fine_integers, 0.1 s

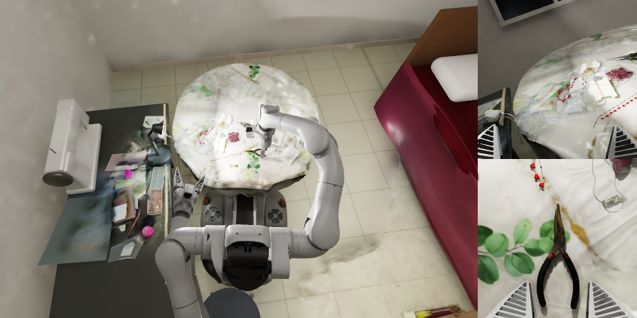R 554 -84 18, 0 0 -100, 100 -7 0, 61. L 364 263 122, 94 1 -35, -11 -94 -31, 119. Camera -163 20 1300, 46 1 -89, 3 -100 0
55413,-8442,1833,22969,21409,-58,6089,36424,26307,12165,-23972,3962,-16624,11917

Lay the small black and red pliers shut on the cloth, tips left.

55333,-8250,2106,22953,21493,-23,6164,36424,26307,12165,-23972,3962,-16624,11917
